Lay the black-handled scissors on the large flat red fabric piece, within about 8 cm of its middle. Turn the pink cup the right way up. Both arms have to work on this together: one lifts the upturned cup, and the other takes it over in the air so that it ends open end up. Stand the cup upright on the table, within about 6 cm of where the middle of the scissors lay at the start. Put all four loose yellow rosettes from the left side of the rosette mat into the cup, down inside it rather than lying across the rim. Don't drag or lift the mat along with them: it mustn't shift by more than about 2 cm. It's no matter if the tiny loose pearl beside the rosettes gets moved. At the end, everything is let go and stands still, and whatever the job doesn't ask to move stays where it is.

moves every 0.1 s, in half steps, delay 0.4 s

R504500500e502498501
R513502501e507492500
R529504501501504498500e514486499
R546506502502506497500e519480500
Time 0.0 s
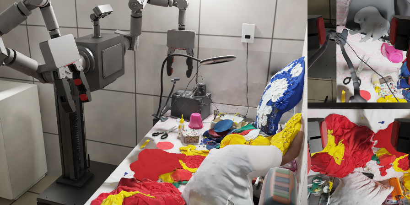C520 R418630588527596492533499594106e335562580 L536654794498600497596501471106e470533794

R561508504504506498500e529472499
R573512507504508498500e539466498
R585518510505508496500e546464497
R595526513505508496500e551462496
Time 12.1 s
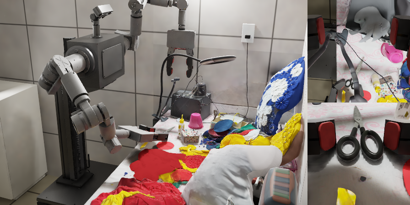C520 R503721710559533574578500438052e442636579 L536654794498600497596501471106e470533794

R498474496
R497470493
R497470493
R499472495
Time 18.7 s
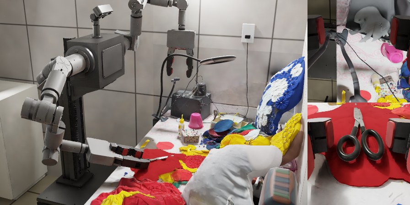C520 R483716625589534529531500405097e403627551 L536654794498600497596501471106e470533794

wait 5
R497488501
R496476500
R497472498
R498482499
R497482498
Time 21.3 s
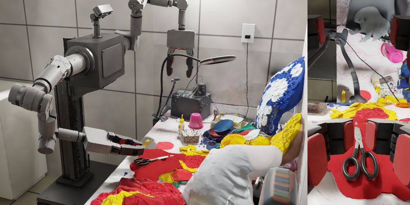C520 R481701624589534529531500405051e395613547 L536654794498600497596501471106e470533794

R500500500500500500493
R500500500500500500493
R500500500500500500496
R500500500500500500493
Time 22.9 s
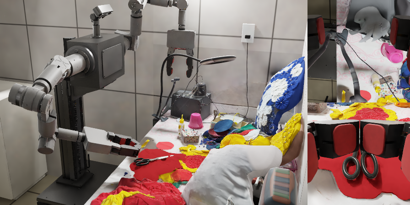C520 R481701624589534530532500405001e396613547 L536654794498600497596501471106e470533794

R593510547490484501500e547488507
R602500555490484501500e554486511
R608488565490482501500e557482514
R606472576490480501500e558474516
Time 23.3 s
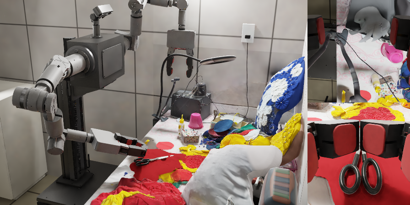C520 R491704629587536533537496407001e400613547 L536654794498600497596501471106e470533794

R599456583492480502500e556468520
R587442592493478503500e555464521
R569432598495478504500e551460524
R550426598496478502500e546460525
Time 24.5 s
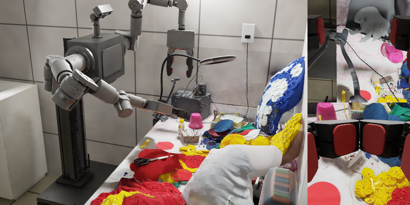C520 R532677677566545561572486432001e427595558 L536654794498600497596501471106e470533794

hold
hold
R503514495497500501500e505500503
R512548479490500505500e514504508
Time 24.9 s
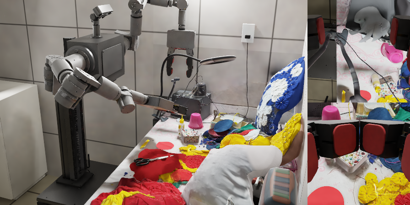C520 R532675680564545562573487433001e428594559 L536654794498600497596501471106e470533794

R522588460481498512500e522508513
R528616442475496518500e531512521
R526626434473494521500e537514527
R519620434474492524500e541514532
R511604446480492525500e544516536
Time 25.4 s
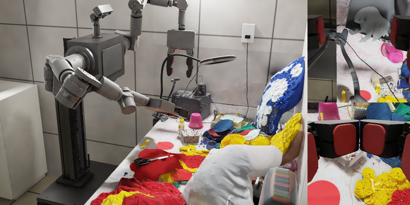C520 R534681677563550559574485435001e430594561 L536654794498600497596501471106e470533794

R505580461487490525500e543518538
R501554479494488525500e540518538
R499528497499488521500e534516537
R497510510503490514500e528514531
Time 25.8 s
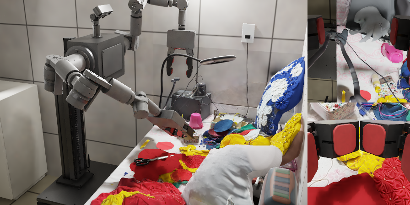C520 R540707663551570550579485441001e438597566 L536654794498600497596501471106e470533794

R496500514505492510500e519510523
R498496511505496508500e512506514
R500496507e506502506
hold
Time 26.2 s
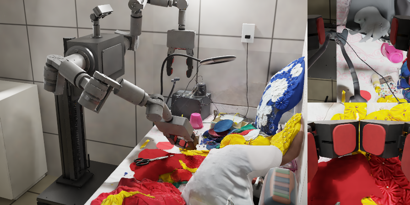C520 R540717658536579550585495448001e445600573 L536654794498600497596501471106e470533794

hold
hold
hold
R505504510
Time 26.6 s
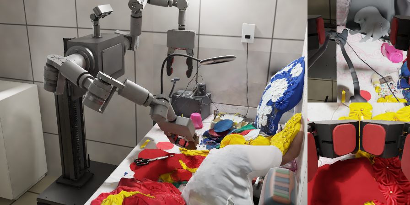C520 R540717660531579553587500450001e448602577 L536654794498600497596501471106e470533794

R511506521
R512506526
R513506524
R513506522e517488526
R513506524e517486529
R516506524
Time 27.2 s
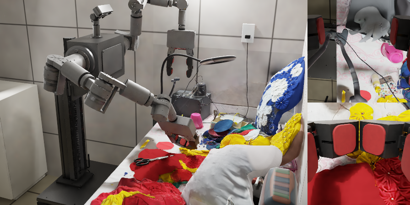C520 R541717663530579553587500451001e450602579 L536654794498600497596501471106e470533794

R514506523
R511504521
R507504519
R508504514
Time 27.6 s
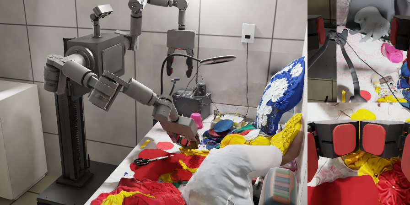C520 R544719667530579554587500450001e453602584 L536654794498600497596501471106e470533794

R508506514e509494520
R508504514e509492520
R506502509
R506504506
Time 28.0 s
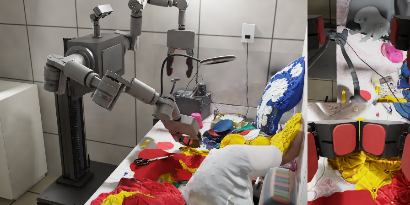C520 R546720671531579553587500451001e455603588 L536654794498600497596501471106e470533794

R505506508
R505506508
R503506507
R503504507
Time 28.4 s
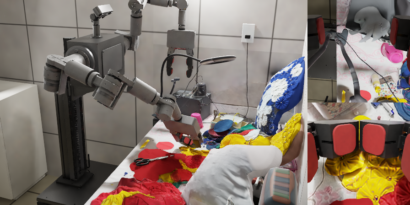C520 R548721673531579553587500450001e457603591 L536654794498600497596501471106e470533794

R502502504
R501504503
R501506503
R502506501
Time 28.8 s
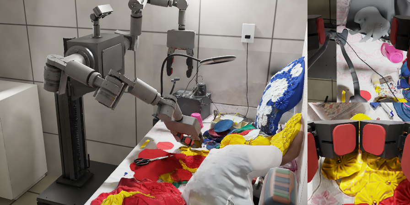C520 R549722675531579553587500450001e457604593 L536654794498600497596501471106e470533794

R502504501
R502504501
R501504503
hold
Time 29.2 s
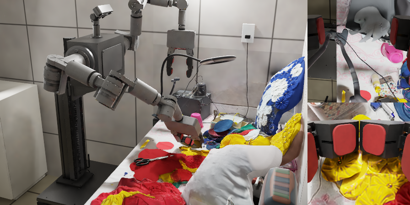C520 R549723675531579554587500450001e458605593 L536654794498600497596501471106e470533794

R500504500
R500506500
R502504501e501494505
R500504500e501494505
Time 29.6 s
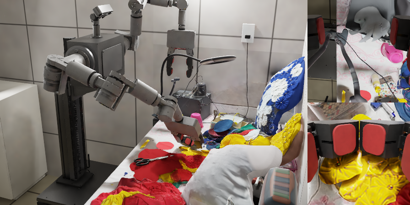C520 R549723676531579554587500450001e458605594 L536654794498600497596501471106e470533794

R500506500
R500506500
R502506501
R500504500
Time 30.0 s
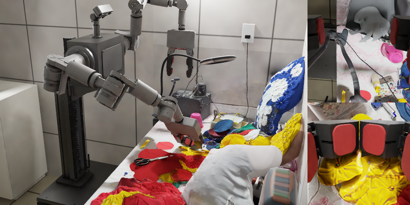C520 R549724676531579554587500450001e458605594 L536654794498600497596501471106e470533794

R498502499500500500507
hold
hold
hold
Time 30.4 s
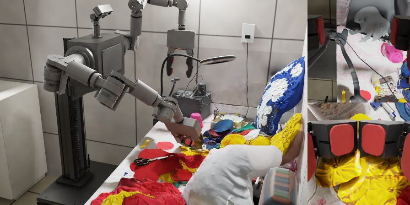C520 R550725676531578554587500450001e458606595 L536654794498600497596501471106e470533794

R498490499
R498478499
R497472501
R498470496
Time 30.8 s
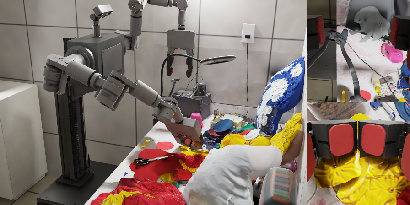C520 R550725676531578554587500450001e458605595 L536654794498600497596501471106e470533794

R498480499
R491488495498504499500
R483492490
R482492487500506500500
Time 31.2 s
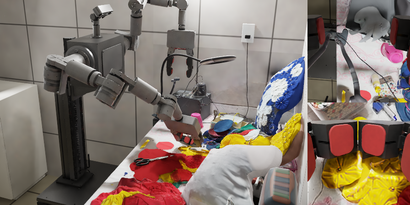C520 R549721677530579554587500451001e458603594 L536654794498600497596501471106e470533794

R485492486500506500500
R485492491
R487494490500504500500
R489494491
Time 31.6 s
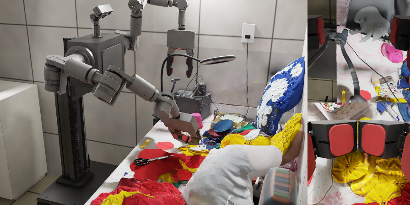C520 R545719676531579553586500449001e456598591 L536654794498600497596501471106e470533794

R489494491500504500500
R491496492
R492496493
R496498495500502500500
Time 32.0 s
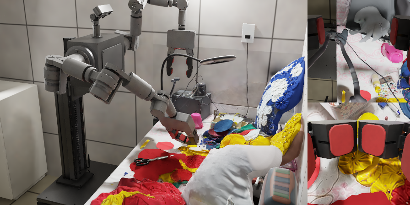C520 R542717674533579552585500447001e454595587 L536654794498600497596501471106e470533794

R495498497
R493498496500502500500
R493498496
R495498497500502500500
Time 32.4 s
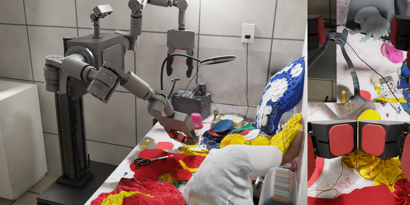C520 R540716673534579552584500445001e452593585 L536654794498600497596501471106e470533794

R495498497
R496498495
R498498496500502500500
R498500496
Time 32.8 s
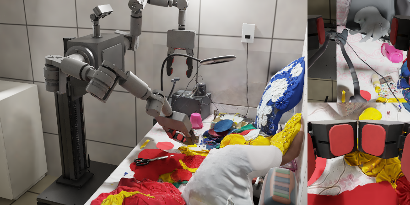C520 R539716672534579551583500445001e451592584 L536654794498600497596501471106e470533794

R497500498
R497498498500502500500
R497498498
R498498496
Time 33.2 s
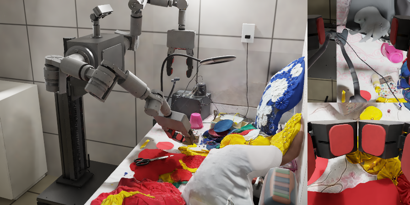C520 R538716672534579551583500444001e451592583 L536654794498600497596501471106e470533794

R497498498
R495500497500502500500
R495500497
R498498496
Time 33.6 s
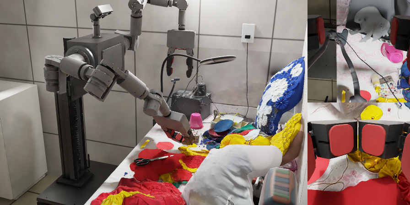C520 R537716671535579551582500443001e450591582 L536654794498600497596501471106e470533794

hold
hold
hold
R500500500500502500514
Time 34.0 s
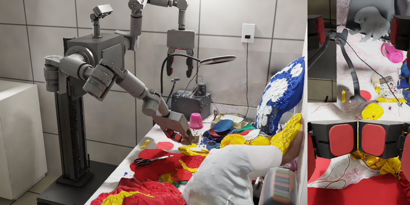C520 R536715671535579551582500443001e450590582 L536654794498600497596501471106e470533794

R500500500500502500512
R500500500500500500509
R500500500500500500508
R500500500500500500509
R500500500500500500509
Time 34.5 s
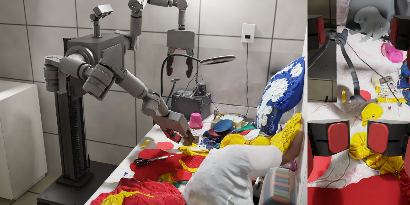C520 R536715671536579550581500442013e449590581 L536654794498600497596501471106e470533794

hold
hold
hold
hold
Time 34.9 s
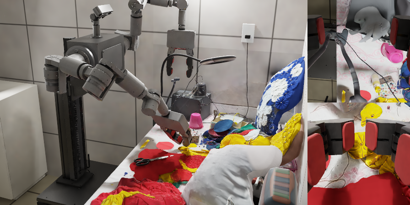C520 R536715670536579550581500442019e449590581 L536654794498600497596501471106e470533794

R500500500500500500495
R500500500500500500495
R500500500500500500496
hold
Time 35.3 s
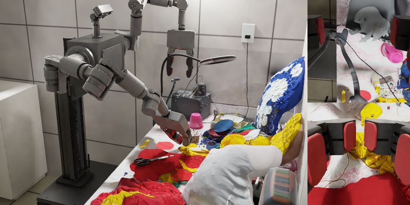C520 R536715670536579550581500442015e449590581 L536654794498600497596501471106e470533794

hold
R500500500500500500507
hold
hold
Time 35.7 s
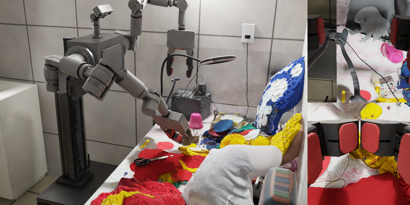C520 R536715670536579550581500442002e449590581 L536654794498600497596501471106e470533794

hold
R502508501
R503516502
R504518505
R504516505
R504514505
R502512504
R502508501
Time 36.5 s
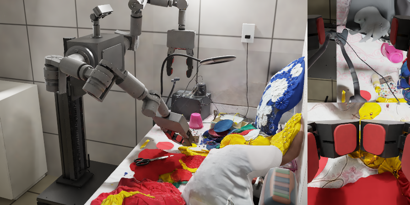C520 R537717670536579550581500442002e450591582 L536654794498600497596501471106e470533794

R502508501
R502508504
R503508502
R502508501
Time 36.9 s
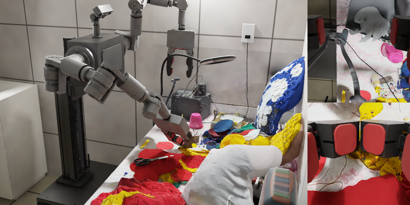C520 R537720671536579550581500442002e451594582 L536654794498600497596501471106e470533794

R502506501
R502504501
R501506503
R501506503
